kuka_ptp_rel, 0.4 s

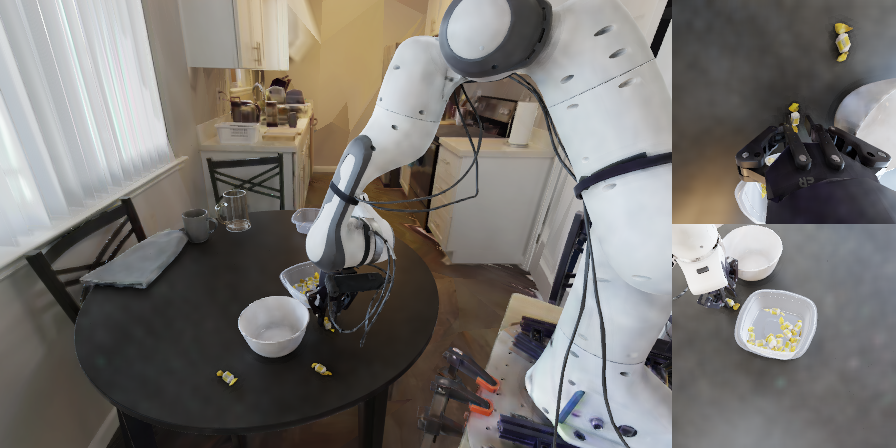R joints 0 34 5 -134 29 172 8, 505 27 24, 8 11 -99, 51 85 14, 30. Camera 118 559 594, 52 -75 -42, -82 -58 2

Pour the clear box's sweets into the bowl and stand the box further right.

PTP_REL {A1 -13.27, A2 -8.49, A3 2.03, A4 2.40, A5 6.51, A6 -12.69, A7 -17.48}
GRIP(47.9)
